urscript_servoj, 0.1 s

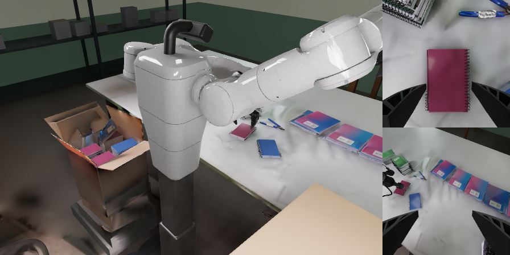R joints 88 -37 -85 -86 88 47 50, 459 -369 449, 50 31 -81, 52 -85 0, 89. L joints 9 -65 12 -81 -157 16 68, 486 84 52, 18 4 -98, 22 -98 0, 88. Camera -534 -645 779, 58 63 -52, 74 -68 0
servoj([1.5323, -0.6439, -1.4821, -1.5088, 1.5289, 0.8229, 0.8652]) # right
rq_move(1) # right
servoj([0.1568, -1.1290, 0.2176, -1.4054, -2.7341, 0.2706, 1.1818]) # left
rq_move(4) # left

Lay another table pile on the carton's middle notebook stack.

rq_move(0) # right
servoj([0.1744, -1.1429, 0.2278, -1.3748, -2.7185, 0.2785, 1.1626]) # left
rq_move(0) # left
